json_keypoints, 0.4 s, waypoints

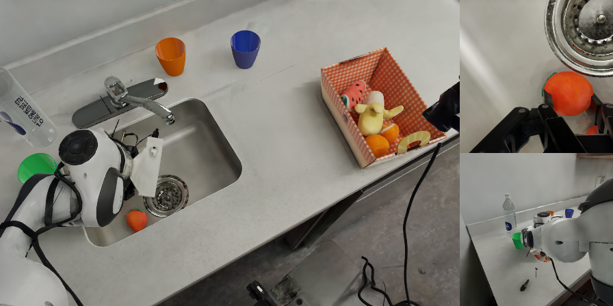R 635 -37 -119, 14 -18 -97, -68 70 -23, 39. Camera 197 -2 769, 34 -28 -90, -63 -78 0
{"arm": {"points": [617.7, -14.7, -2.8, 654.8, -57.4, -112.6, 614.5, -16.1, -126.3]}}

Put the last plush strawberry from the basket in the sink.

{"arm": {"points": [619.4, -16.6, 0.2, 663.7, -67.3, -107.1, 607.9, -10.7, -125.9]}}
